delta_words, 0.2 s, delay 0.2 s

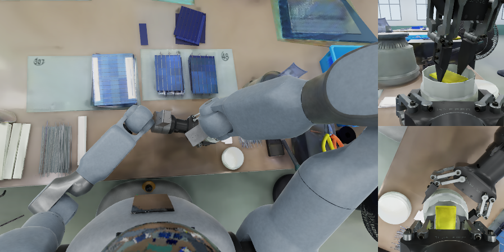R 235 828 203, 23 96 15, -56 1 83, 37. L 258 871 205, 98 21 -6, -6 1 -100, 90. Camera 934, 17 96 24, 98 -17 0

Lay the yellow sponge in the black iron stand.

R right 74 up 21 near 20 tipnear 3 cw 8 tipleft 7 close 12 L left 4 down 10 tipleft 1 close 13
